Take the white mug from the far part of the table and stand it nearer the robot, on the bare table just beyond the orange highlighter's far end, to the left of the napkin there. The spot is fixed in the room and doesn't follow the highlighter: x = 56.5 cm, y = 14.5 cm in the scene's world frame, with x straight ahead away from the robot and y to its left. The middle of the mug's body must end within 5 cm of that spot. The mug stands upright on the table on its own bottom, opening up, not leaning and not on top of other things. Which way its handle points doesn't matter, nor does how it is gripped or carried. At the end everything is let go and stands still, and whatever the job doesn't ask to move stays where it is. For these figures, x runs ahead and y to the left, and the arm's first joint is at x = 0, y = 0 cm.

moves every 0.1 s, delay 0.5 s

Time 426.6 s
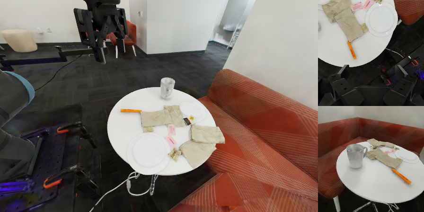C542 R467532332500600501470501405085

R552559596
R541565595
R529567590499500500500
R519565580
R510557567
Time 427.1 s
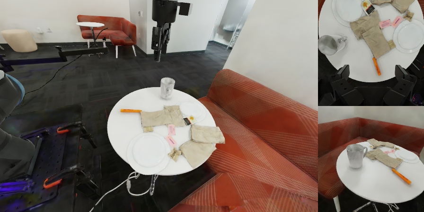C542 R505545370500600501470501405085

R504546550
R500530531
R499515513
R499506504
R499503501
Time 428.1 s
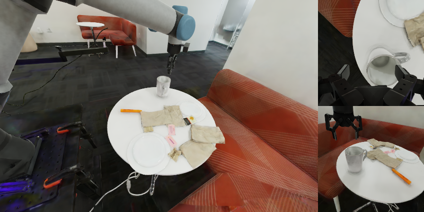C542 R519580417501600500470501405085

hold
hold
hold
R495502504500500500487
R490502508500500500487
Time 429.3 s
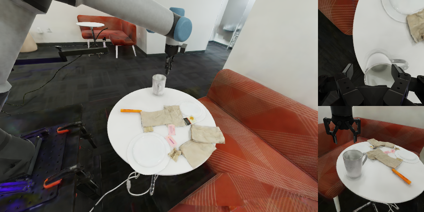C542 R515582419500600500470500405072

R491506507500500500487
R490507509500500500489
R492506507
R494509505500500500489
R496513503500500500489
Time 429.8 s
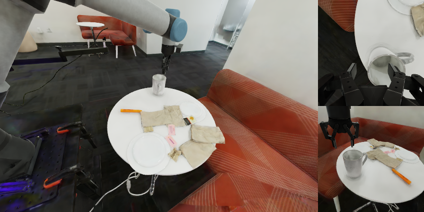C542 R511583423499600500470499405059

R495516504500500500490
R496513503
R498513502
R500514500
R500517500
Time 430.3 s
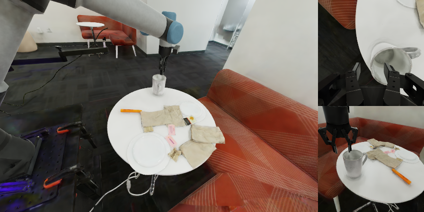C542 R507587426499600500470499405036

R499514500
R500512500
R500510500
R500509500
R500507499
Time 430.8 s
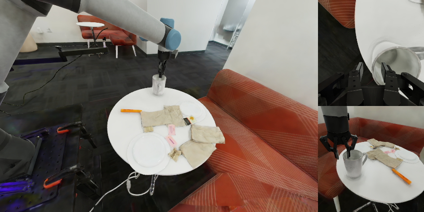C542 R506593427499600500470499405035

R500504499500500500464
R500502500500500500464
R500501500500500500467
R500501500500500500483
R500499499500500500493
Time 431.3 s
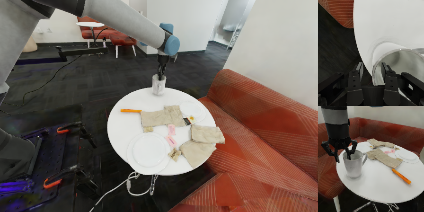C542 R506598427499600500470499405035

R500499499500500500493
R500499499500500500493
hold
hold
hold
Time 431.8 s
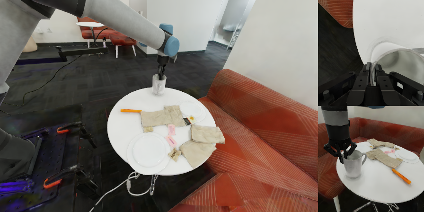C542 R506598427499600499470499405007

hold
R500493499
R500487499
R498478494
R497473489
R494469479
R491469471
R489469466
R489469466
R495478478
R499487490
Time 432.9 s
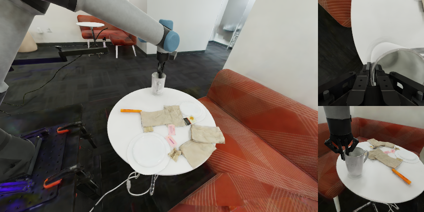C542 R504593424499600499470499405006

R503495498
R503495499
R503495499
R502495499
R502496499
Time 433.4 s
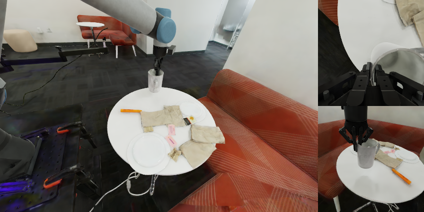C542 R499583412499600499470499405006

R501497499
hold
hold
hold
hold
R498500495
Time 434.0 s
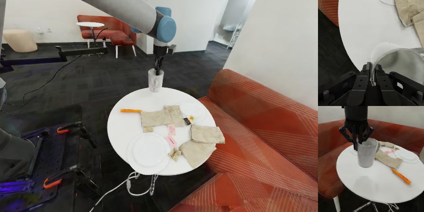C542 R499582412499600499470499405006

R496501489
R494502485
R495501488
R495502488
R495502487
R494503485
R495502489
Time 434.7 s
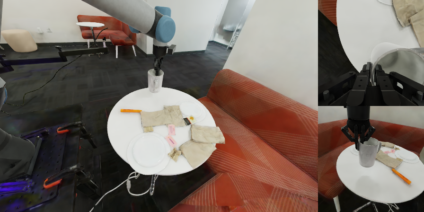C542 R498582409499600500470499405006

R495503489
R495504487
R494505485
R495504488
R495505489
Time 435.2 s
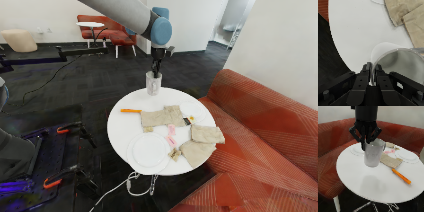C542 R496583404499600500470499405006

R495506488500500499494
R495508486
R496506489
R496508491
R496510491
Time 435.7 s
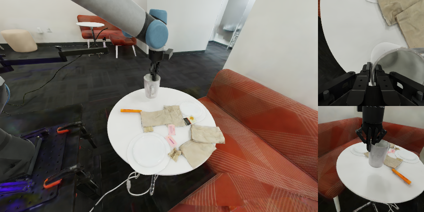C542 R494584398499600500470499405006

R495513490
R496510492
R497511495
R499513496
R499517496
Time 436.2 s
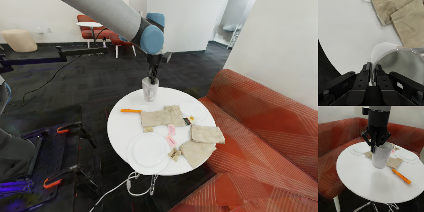C542 R492588393500600500470500405006

R498515496
R498513498
R499512499
R499513500
R498512499
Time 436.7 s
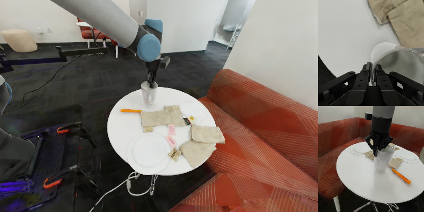C542 R491592390501600500470500405006

R498510499
R498508499
R499507500500500501523
R499506500500500501523
R499505500500500501523
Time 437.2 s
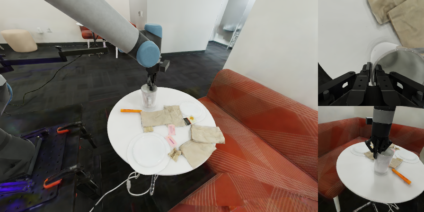C542 R491596390501600500470500405006

R498505499500500501511
R498505499
R499503500
hold
hold
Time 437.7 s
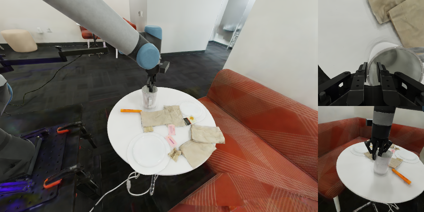C542 R491597390501600500470501405024

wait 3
R500488500500500500517
R500475500500500500517
R500456500500500499534
R500446500500500499521
R494440497500500499536
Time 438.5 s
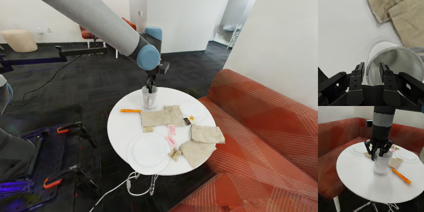C542 R491598390500600500470500405030

R487441495500500499523
R483453493500500499519
R483464494500500499507
R490481496
R495490499
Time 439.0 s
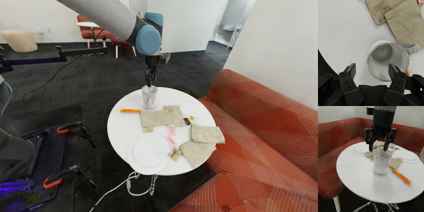C542 R490584389500600500470500405064

R499498500
R499498500
R499498500
R500498500
hold
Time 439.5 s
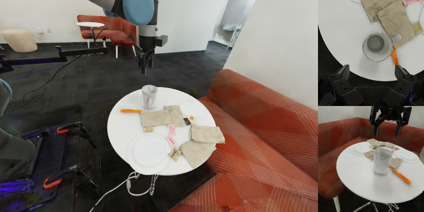C542 R484568387500600500470500405084

hold
hold
hold
hold
hold
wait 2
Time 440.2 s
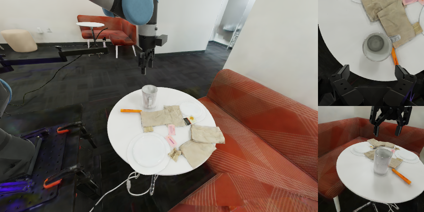C542 R484567387501600500470500405084

hold
hold
hold
hold
hold
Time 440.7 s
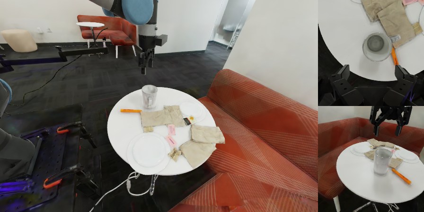C542 R484567387501600500470500405084

done
